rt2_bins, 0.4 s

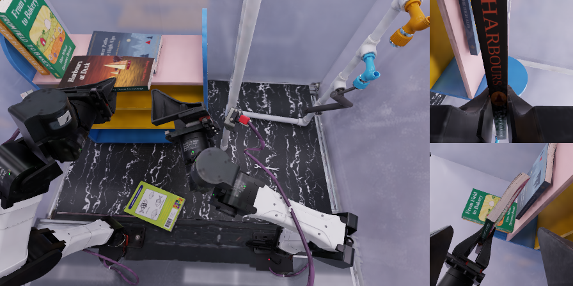R 252 60 509, 95 27 16, 23 -23 -95, 96. L 299 203 508, 97 10 -24, 24 3 97, 14. Camera -28 -41 903, 44 0 -90, 4 -100 2

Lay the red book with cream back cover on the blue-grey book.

0 128 128 128 128 128 128 6 128 127 128 128 128 128 255
